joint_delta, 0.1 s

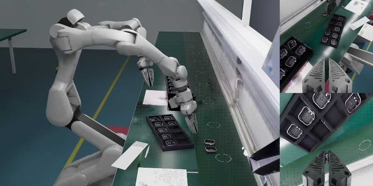R joints 31 -14 -141 -66 5 9 39, 669 -127 65, 32 -3 -95, 44 89 13, 13. L joints 72 86 -13 -135 -66 77 -31, 394 256 191, 23 -29 -93, -78 -62 0, 13. Camera 542 -1766 870, -10 93 -34, 99 10 0

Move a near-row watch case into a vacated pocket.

R506490517472545471529502 L500500500500500500500501
